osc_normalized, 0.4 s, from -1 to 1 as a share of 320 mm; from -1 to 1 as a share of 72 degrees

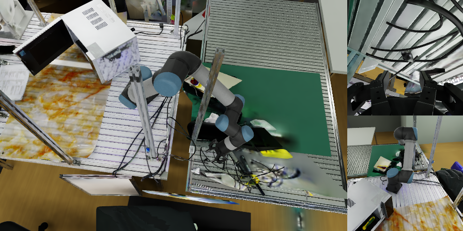R 53 597 35, 49 -30 -82, 37 92 -11, 49. Camera 543 753 1472, -33 -31 -89, -68 74 0

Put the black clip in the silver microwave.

[0.032, -0.003, -0.084, -0.065, 0.035, 0.166, -0.17]
